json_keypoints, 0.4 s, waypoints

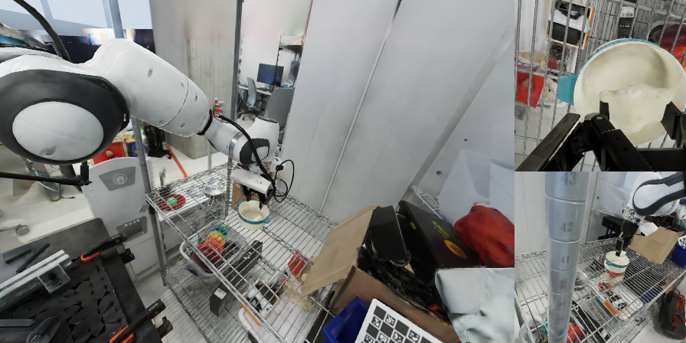R 775 -2 93, 1 0 -100, -30 95 0, 51. Camera 318 -395 587, 65 58 -49, 71 -69 12
{"arm": {"points": [774.3, -2.7, 213.0, 785.7, -35.8, 93.0, 764.3, 31.3, 93.1]}}

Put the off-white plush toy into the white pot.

{"arm": {"points": [776.6, 2.3, 213.5, 781.1, -12.0, 93.5, 771.0, 17.3, 93.6]}}
